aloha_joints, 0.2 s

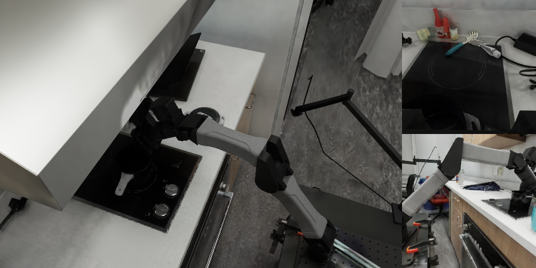R joints 7 135 131 -27 -15 -8, 630 115 73, 79 36 -49, 41 -91 -1, 40. Camera 68 515 883, 40 -52 -75, -79 -61 0
[0.122, 2.354, 2.284, -0.466, -0.261, -0.146, 0.54]

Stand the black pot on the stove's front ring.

[0.126, 2.352, 2.273, -0.457, -0.256, -0.145, 0.54]
